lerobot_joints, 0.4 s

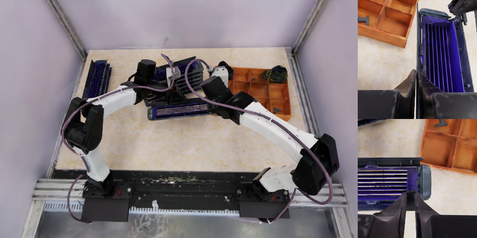R joints 43 76 65 -38 27 27, 295 -118 193, 72 8 -69, 10 -100 -1, 11. L joints -25 104 68 0 59 16, 338 -7 160, 2 -96 -30, -96 -10 26, 4. Camera -184 -40 956, 48 6 -88, 3 -100 -6
{"right_j1.pos": 43.0, "right_j2.pos": 76.5, "right_j3.pos": 65.2, "right_j4.pos": -37.6, "right_j5.pos": 26.5, "right_j6.pos": 27.1, "right_grip.pos": 13, "left_j1.pos": -25.0, "left_j2.pos": 103.6, "left_j3.pos": 68.1, "left_j4.pos": 0.3, "left_j5.pos": 58.6, "left_j6.pos": 15.8, "left_grip.pos": 4}

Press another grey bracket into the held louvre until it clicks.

{"right_j1.pos": 43.1, "right_j2.pos": 77.6, "right_j3.pos": 65.5, "right_j4.pos": -38.3, "right_j5.pos": 27.2, "right_j6.pos": 27.3, "right_grip.pos": 5, "left_j1.pos": -25.0, "left_j2.pos": 103.6, "left_j3.pos": 68.1, "left_j4.pos": 0.3, "left_j5.pos": 58.4, "left_j6.pos": 15.8, "left_grip.pos": 0}
